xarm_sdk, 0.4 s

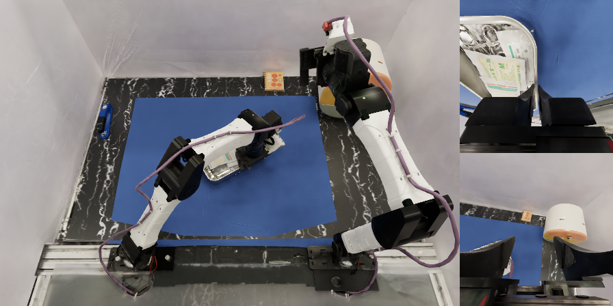R 435 -226 370, 96 5 -28, 9 -99 13, 92. L 298 -16 42, 9 -2 -100, -86 -50 -7, 5. Camera -174 15 944, 50 2 -86, 0 -100 -2
right.set_servo_cartesian([434.7, -226.0, 370.0, 155.3, -71.8, 28.7])
right.set_gripper_position(850)
left.set_servo_cartesian([297.8, -15.8, 41.9, -175.8, -3.7, -59.9])
left.set_gripper_position(46)

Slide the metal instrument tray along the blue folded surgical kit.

right.set_servo_cartesian([434.7, -226.0, 370.1, 155.3, -71.8, 28.7])
left.set_servo_cartesian([307.3, 47.0, 40.2, -176.0, -2.7, -72.2])
left.set_gripper_position(0)
